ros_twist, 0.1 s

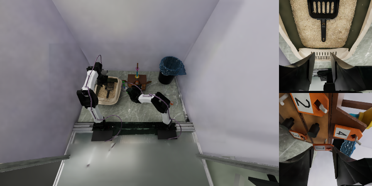R 395 -51 133, 93 -20 -30, 30 -2 95, 46. L 373 321 177, 22 -3 -98, -9 -100 1, 36. Camera -164 2 957, 50 -5 -86, -2 -100 4

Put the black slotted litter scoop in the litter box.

right_twist: {linear: {x: -0.039, y: 0.005, z: 0.018}, angular: {x: -0.05, y: -0.01, z: 0.12}}
right_gripper: {position: 0.035}
left_twist: {linear: {x: 0.007, y: -0.004, z: 0.005}, angular: {x: 0.00, y: 0.00, z: 0.00}}
left_gripper: {position: 0.036}
